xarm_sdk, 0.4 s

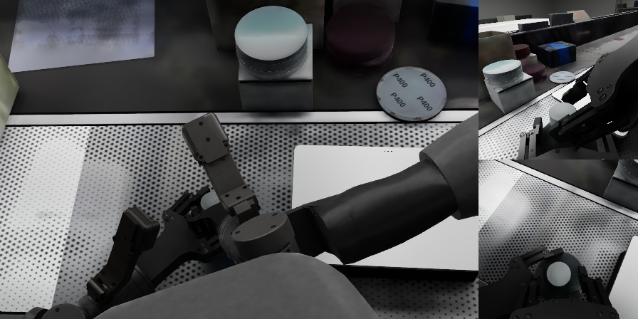R 414 -23 194, 69 12 -71, 17 -98 0, 48. L 421 -27 165, 46 -88 -8, -89 -46 -1, 58. Camera 4 -4 948, 52 -8 -85, -29 -95 -9
right.set_servo_cartesian([414.4, -23.4, 194.1, -179.9, -44.7, 9.9])
right.set_gripper_position(558)
left.set_servo_cartesian([421.5, -26.8, 164.7, -173.2, -85.4, -69.4])
left.set_gripper_position(683)

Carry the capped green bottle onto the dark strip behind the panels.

right.set_servo_cartesian([414.3, -21.7, 198.7, -179.8, -44.8, 10.2])
right.set_gripper_position(724)
left.set_servo_cartesian([421.3, -25.9, 161.6, -177.8, -85.0, -64.8])
left.set_gripper_position(214)
